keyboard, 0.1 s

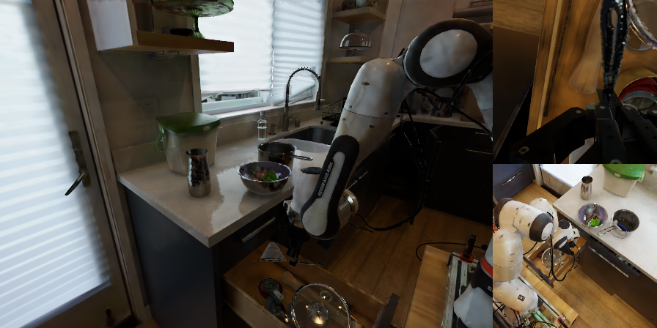R 158 603 635, -9 100 4, -51 -1 -86, 7. Camera 417, 0 36 93, 100 0 0

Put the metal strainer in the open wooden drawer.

> a4 f4 w2 i1 e4 x7
